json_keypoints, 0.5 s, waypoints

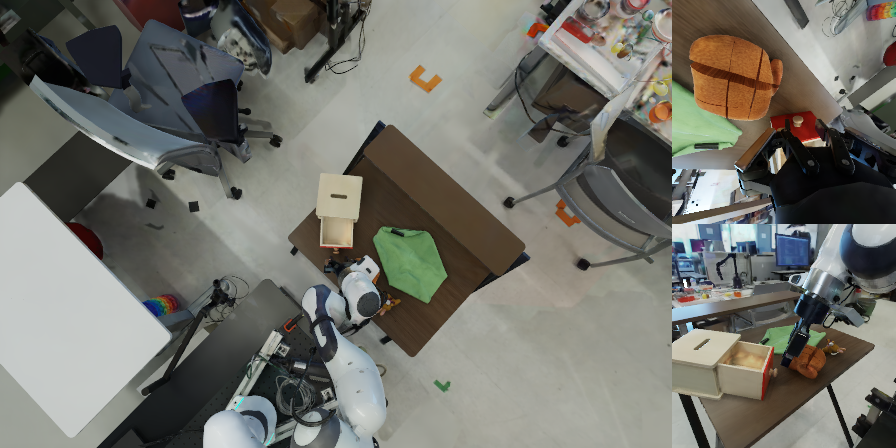R 548 196 84, 9 43 -90, -71 66 25, 50. Camera 511 167 1517, 8 9 -99, 73 -68 0
{"arm": {"points": [536.7, 144.3, 191.7, 572.6, 173.3, 75.6, 523.0, 219.4, 92.8]}}

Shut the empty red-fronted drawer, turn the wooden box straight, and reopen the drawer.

{"arm": {"points": [541.7, 164.3, 153.6, 579.4, 194.9, 38.5, 530.6, 241.5, 56.0]}}
